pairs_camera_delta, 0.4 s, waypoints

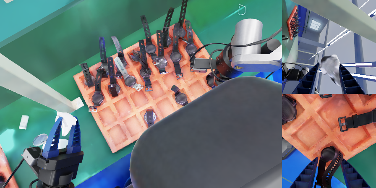R 278 -53 880, 0 23 97, 17 -96 23, 52. L -174 68 567, 20 -98 -4, -48 -6 -88, 43. Camera 897, 0 -22 -97

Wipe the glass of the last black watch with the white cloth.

R: position x=-1 y=+1 z=+3 rotation rx=-0.2 ry=+0.1 rz=+0.0 grip=-1 | L: rotation rx=+0.1 ry=+0.0 rz=+0.0 grip=-43
